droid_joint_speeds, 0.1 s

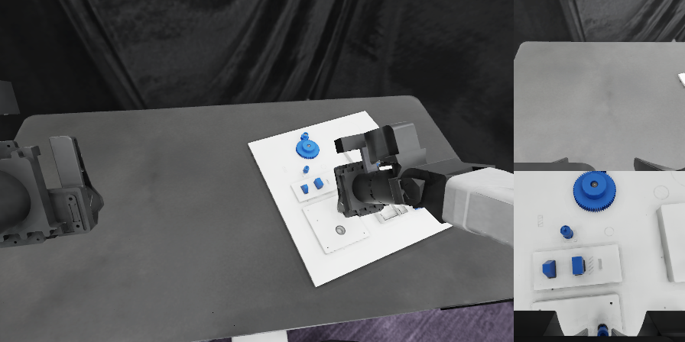R joints 6 95 56 -22 -1 0, 347 -214 39, 47 6 -88, 10 -99 -1, 26. L joints 0 71 71 -43 1 1, 330 246 232, 73 -1 -68, -3 -100 -1, 74. Camera 157 40 536, 53 -13 -84, -17 -98 4

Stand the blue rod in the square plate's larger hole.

[-0.02, -0.13, 0.24, -0.35, -0.01, -0.01, 0.65, 0.00, 0.00, 0.00, 0.00, 0.00, 0.00, 0.00]
